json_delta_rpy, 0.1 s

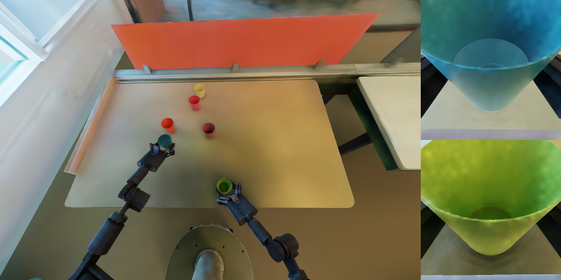R 511 -73 38, 70 51 -50, 59 -81 0, 68. L 732 250 77, 84 -20 -50, -25 -97 -4, 67. Base. Camera 394 -38 836, 43 5 -90, 4 -100 -4

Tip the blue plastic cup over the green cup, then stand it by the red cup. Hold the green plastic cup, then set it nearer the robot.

{"right": {"grip": 0.80}, "left": {"position": {"x": 4.2, "y": 6.2, "z": -8.3}, "rotation": {"roll": -0.5, "pitch": 0.1, "yaw": 0.7}, "grip": 0.78}}
